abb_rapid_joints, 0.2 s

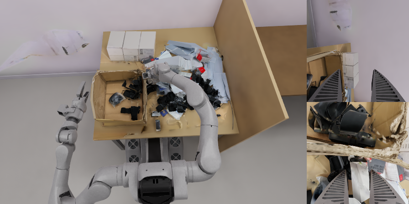R joints 15 -10 -121 -60 41 -26 42, 710 -6 103, 35 17 -92, 91 16 37, 59. L joints 128 44 -54 -144 -155 -8 42, 514 402 354, 95 -7 -29, 29 -5 96, 79. Camera -46 -7 1330, 42 0 -91, -5 -100 -2
T_ROB_R: MoveAbsJ [14.7,-10.3,-121.0,-59.7,40.6,-25.8,42.4], vmax, fine, tool0;
T_ROB_R: g_MoveTo 58.6;
T_ROB_L: MoveAbsJ [128.4,43.9,-54.5,-144.2,-155.4,-7.5,42.1], vmax, fine, tool0;
T_ROB_L: g_MoveTo 78.6;

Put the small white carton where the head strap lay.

T_ROB_R: MoveAbsJ [12.8,-8.8,-121.2,-56.0,39.7,-23.7,42.8], vmax, fine, tool0;
T_ROB_R: g_MoveTo 59.5;
T_ROB_L: g_MoveTo 80.1;
